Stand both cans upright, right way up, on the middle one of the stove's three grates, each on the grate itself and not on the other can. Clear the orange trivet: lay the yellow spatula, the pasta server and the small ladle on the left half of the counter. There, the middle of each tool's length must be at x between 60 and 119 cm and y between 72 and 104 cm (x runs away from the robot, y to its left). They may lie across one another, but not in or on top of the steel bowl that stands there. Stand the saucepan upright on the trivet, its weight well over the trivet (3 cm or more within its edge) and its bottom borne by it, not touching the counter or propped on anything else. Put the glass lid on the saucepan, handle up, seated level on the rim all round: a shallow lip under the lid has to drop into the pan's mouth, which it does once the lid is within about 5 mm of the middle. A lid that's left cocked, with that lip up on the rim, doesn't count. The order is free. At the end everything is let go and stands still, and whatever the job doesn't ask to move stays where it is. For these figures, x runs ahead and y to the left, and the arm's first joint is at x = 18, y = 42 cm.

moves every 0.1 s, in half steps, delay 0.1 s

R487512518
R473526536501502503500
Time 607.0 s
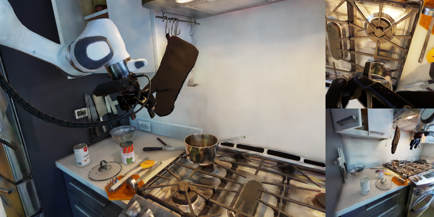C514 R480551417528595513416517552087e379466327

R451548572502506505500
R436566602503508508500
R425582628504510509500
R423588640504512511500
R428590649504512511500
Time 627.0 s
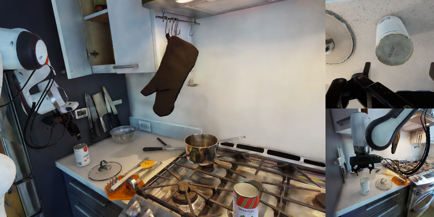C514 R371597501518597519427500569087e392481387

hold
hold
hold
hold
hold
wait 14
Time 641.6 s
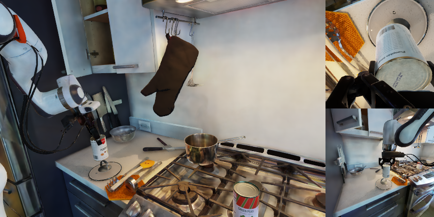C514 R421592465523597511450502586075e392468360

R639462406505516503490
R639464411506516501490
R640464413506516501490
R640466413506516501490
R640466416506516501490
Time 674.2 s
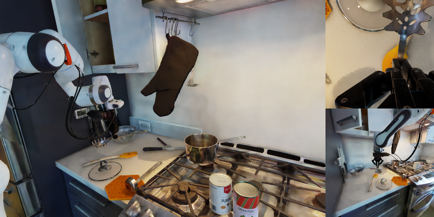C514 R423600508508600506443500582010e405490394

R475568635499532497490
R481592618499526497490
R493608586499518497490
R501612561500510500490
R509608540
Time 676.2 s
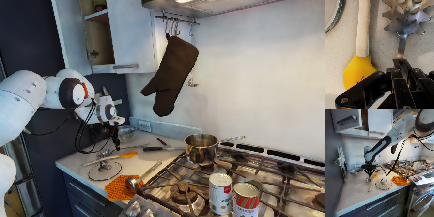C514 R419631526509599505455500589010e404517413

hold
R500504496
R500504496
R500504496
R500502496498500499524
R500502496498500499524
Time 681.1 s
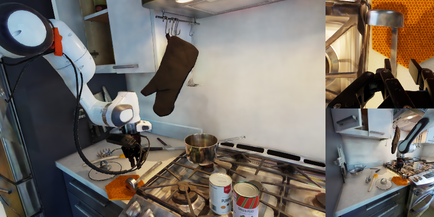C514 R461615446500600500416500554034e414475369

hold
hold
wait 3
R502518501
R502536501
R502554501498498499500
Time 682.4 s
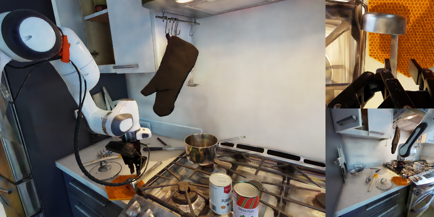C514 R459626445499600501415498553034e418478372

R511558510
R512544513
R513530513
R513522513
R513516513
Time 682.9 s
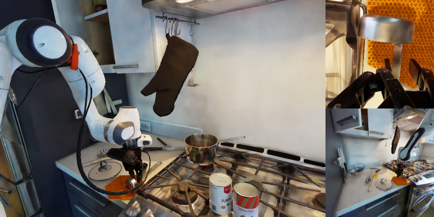C514 R459632445498600501415498552034e421482376

R512516513
R509516509
R505512507
R504508502
hold
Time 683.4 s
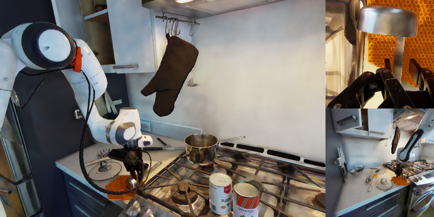C514 R461634446500600500415500553034e422483377

hold
R499496497
R499496497
R499496497
R499496497
R499496497
R499496497
R499496497
R499496497
R499496497
R499496497
R499496497
R497496496
R497496496
R497498496
R497498496
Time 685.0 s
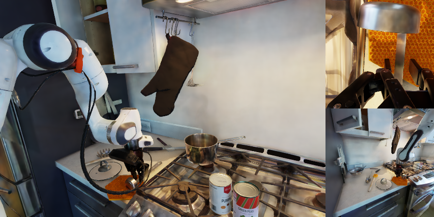C514 R461634446500600500415500553034e422483378

R497500496
R496500498
hold
hold
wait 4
R500500500500498500466
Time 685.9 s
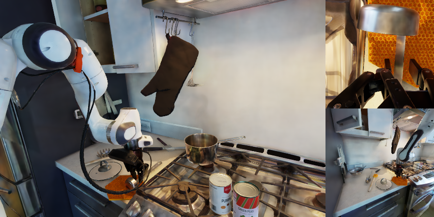C514 R461634446500600500415500553032e422483378

R500500500500498500466
R501500498500498500469
R501500498500498500479
R501500498500498500488
R501502498500498500491
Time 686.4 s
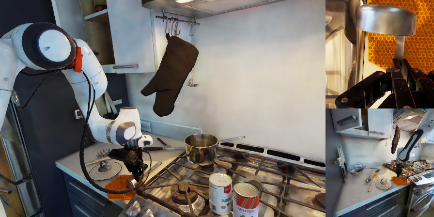C514 R461633446500600500415500553009e422483377

R501504498500498500491
R501504498500498500491
R501504498
R501504498
R501504498
R501504498
R501504498
R501504498
R501504498
R501504498
R501504498
R501504498
R501504498
R501504498
R501482498
R501458498
R496414503
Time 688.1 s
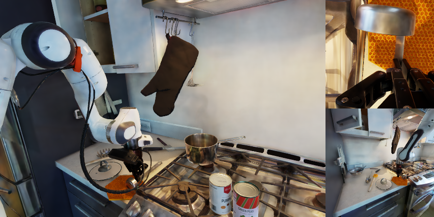C514 R461632446500600500414500551008e420481375

R493374505
R456362534502506501493
R416366561503508499494
R375404589504510500494
R349438606504512502495
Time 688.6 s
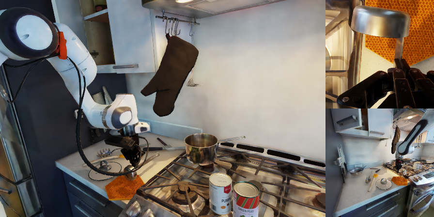C514 R454615452502600500414502551005e413476372

R338466614504514502495
R343480616501516503495
R352482621502518501495
R360486629502516501495
R362490632502516501495
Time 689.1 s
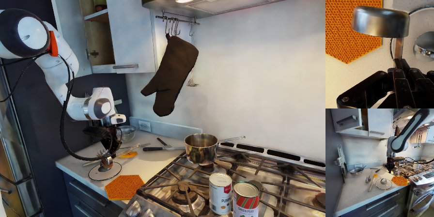C514 R425611470501600501416500554005e405476376

R361494634500516500495
R360496636500516500495
R358498637500516500495
R355498638500516500495
R355498638501514498495
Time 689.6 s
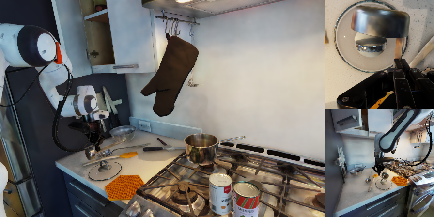C514 R396610491502600502419500559005e400483388

R360508633501514498495
R364518629501514498495
R393546607500514500495
R419568589498512499495
R456582565499510497495
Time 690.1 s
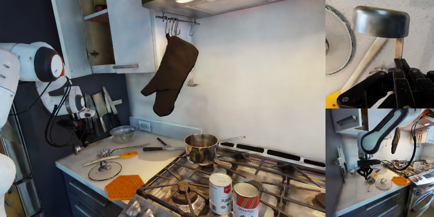C514 R375616507501600502421500561005e396494400

R479584547499510497495
R488578537501508498495
R487570534504508497495
R486552533505508498495
R482538531505506498495
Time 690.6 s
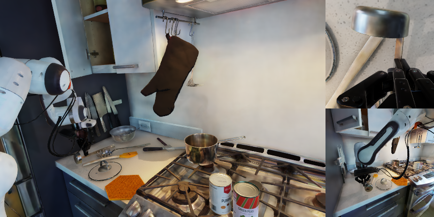C514 R376630508502600500422501562005e395503407

R480518530505506498495
R481506529505506498495
R481498529505506498495
R482496527505506498495
R482496527505506498495
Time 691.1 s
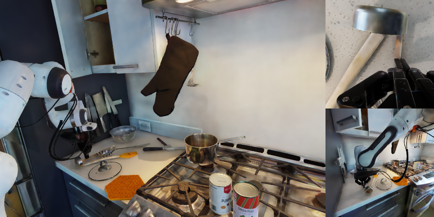C514 R375632509501600500422501562005e395506409

R483498525505506498495
R485498521504506497495
R488500514
R496502509
hold
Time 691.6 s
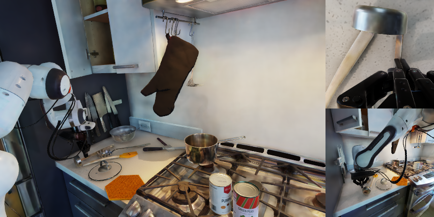C514 R372632512503600503424500564005e393507410

R505500498
R506500496
R503500495
R501500494
R501500494
R499500493
R499500493
R501500494
R501500494
R500500496
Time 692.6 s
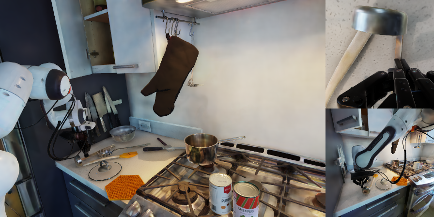C514 R373632513503600503424501565005e393507410

R498498495
R497498496
R497498496
R497498496
hold
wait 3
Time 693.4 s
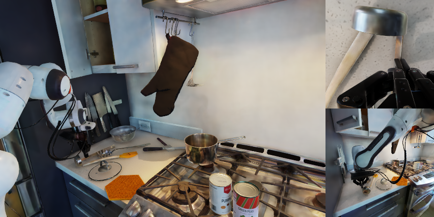C514 R373632512503600502424501565005e393507410

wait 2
R500498500500498500540
R500498500500498500540
R500498500500498500538
R502498501500500500529
R502498501500500500521
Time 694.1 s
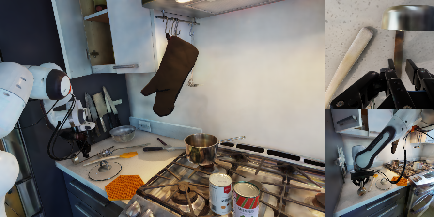C514 R373632512503600502424501565037e393507410

R502498501500500500512
hold
hold
hold
hold
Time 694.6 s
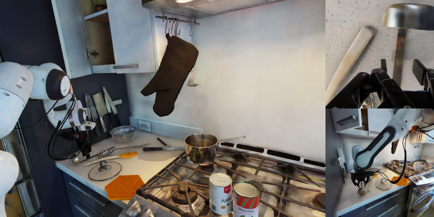C514 R373632512503600502424501565045e393506409

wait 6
R500476500
R500454500
R514418489501500498500
R530392479503502499500
R572398451504504496500
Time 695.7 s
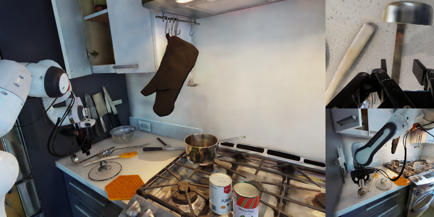C514 R375624513503600503424501565045e394502406

R606414426506506492500
R635442404507506490500
R647460394510508489500
R649470394513506488500
R648472395514506489500
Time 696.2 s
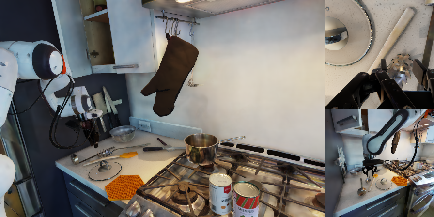C514 R401611498509599506428503569045e399486392

R645470398515506487500
R644466400516506486500
R645464403514504485500
R644464404514504485500
R643464406514504485500
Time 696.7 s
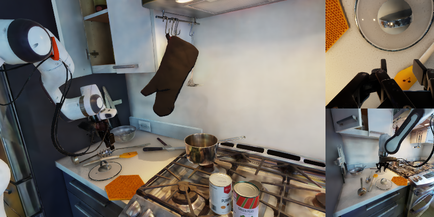C514 R428607481515598510432503573045e402477379

R643464411516502486500
R642464412514502485500
R642464412514502485500
R644464418515502483500
R644464422515502483500
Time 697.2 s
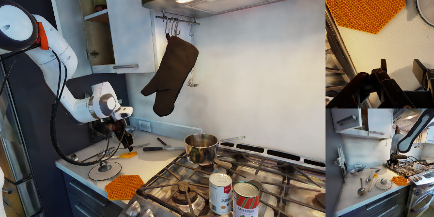C514 R456601463523596516436503577045e404472368

R648466433515502483500
R652466442514502485500
R658468456514502485500
R664468468514504485500
R668470486514504485500
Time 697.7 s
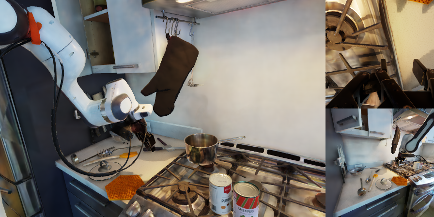C514 R486595449532592521440503580045e408471362

R675474503514504485500
R682482521514504485500
R690490532513504487500
R691494547513504487500
R693496556513504487500
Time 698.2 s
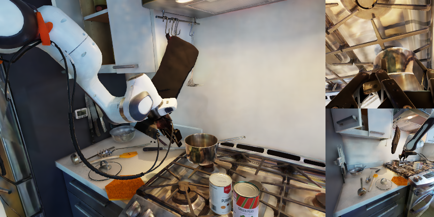C514 R516588444540588525445502583045e417474364

R678500564513502487500
R666502565511502487500
R641504562510502489500
R622504556509502491500
R594506549508500493500
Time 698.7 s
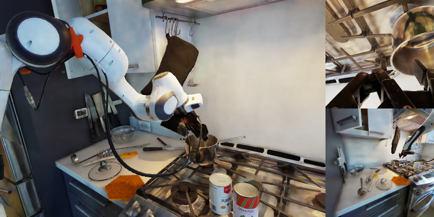C514 R543586449547584528448501585045e430483369

R571506542507500495500
R547508535
R530508530
R521508526
R515508523
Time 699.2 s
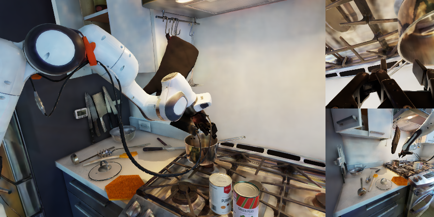C514 R550586452549582529449500586045e435488372

R513508522
R514510521
R513510518
R510508512
R508504506
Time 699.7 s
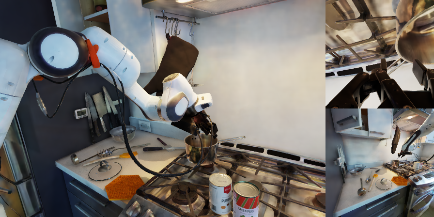C514 R551587454549582530448500586045e436489372

hold
hold
R496496498
R495498497
R495498497
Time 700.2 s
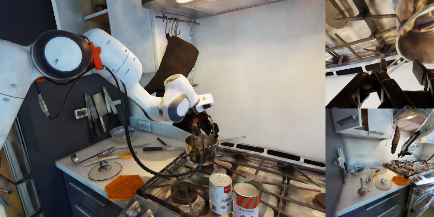C514 R552587455549582530448499585045e437490373

R495498497
R495498497
R495498497
R495498497
R495498497
R495498497
R495498497
R495498497
R495498497
R495498497
R496498498
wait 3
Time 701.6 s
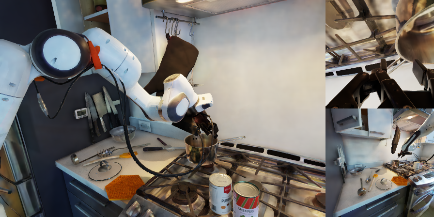C514 R551587455549582530448500585045e437490373

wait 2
R501522503
R499544506
R504568509
R513584515
R524586519
R533584519
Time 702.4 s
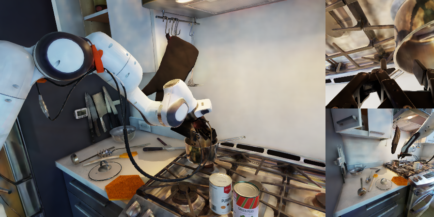C514 R549598455547583530447500585045e439493375

R538566521
R540548522
R537528521
R532516521
R527508518
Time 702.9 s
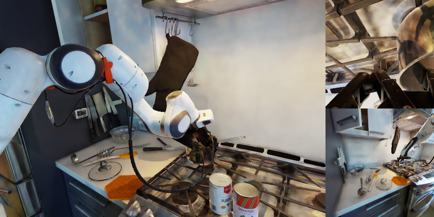C514 R551605455547583530447499585045e442498377

R526506515
R524506514
R523508512
R519508512
R513508509
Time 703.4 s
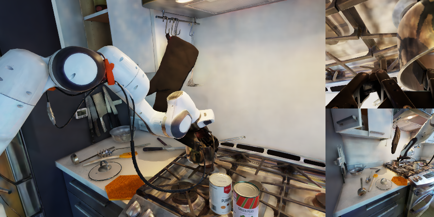C514 R553605457548582530448499585045e442499378

R509504504
R504500502
hold
R499496497
R497498496
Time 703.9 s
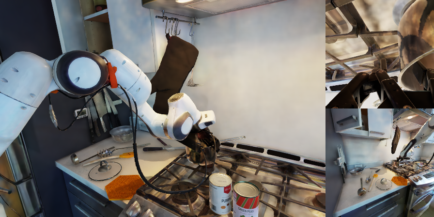C514 R555606458549582530448500586045e443501379

R497498496
R497498496
R497498496
R497498496
R497498496
R497498496
R497498496
R497498496
R497498496
R497498496
R497498496
R496498496
R495500497
R495500497
R494500499
R496500500
hold
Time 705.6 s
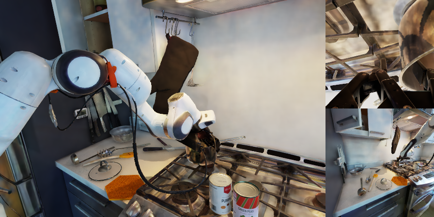C514 R554605457549582530448500586045e443501379

hold
hold
hold
R499502502499498502460
R500502500499498502460
R500502500497500501460
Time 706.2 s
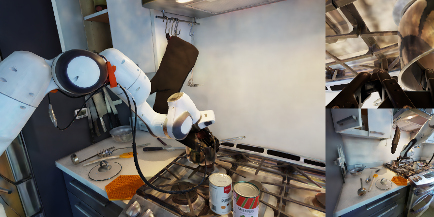C514 R554605458549582530448499585032e443501378

R503500499498500499467
R503498499498500499477
R504498500498500499486
R502500501498500499493
R502500501498500499492
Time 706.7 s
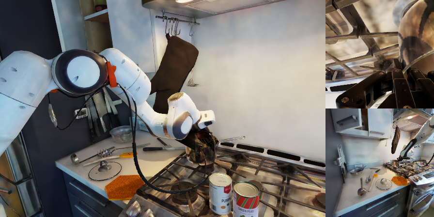C514 R554605457549582530448500585007e443501378

R504500502498500499492
R504500502
R502500501
hold
hold
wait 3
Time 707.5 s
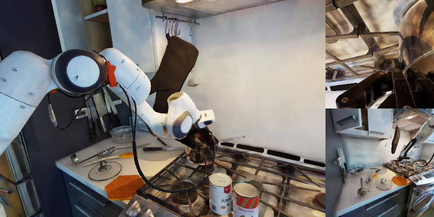C514 R554605457548582529448500586007e444499376

hold
R502478501506500505492
R502456501512500508492
R491424500518496513492
R481394497523494516493
R438396489522482513493
R397410482520474510493
R360436479515468505493
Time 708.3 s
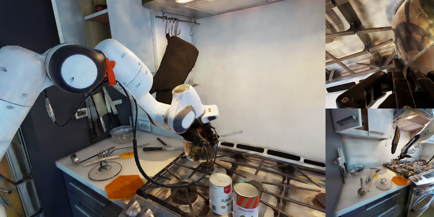C514 R550596456539584539444488582007e444495367

R339456478513466502493
R338468475511466496493
R345470470510468494493
R358470467508470493493
R369470463507472490493
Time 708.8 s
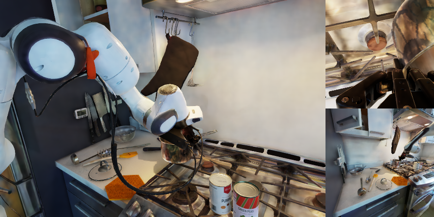C514 R519597453523584550425482564007e440484350

R374468466507472490493
R376470467507472490493
R370472469507472490493
R368474470508472488493
R361476469508468488493
